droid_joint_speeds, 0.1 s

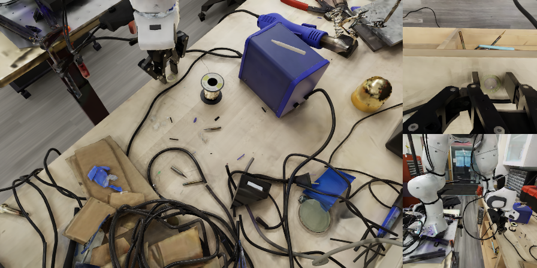R joints -11 21 6 -142 -6 165 0, 468 -30 12, 0 1 -100, 0 100 1, 37. Camera 824 -305 555, -30 33 -89, 75 66 0

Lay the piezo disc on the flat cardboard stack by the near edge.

[0.00, 0.00, 0.00, 0.00, 0.00, 0.00, 0.00, 0.58]
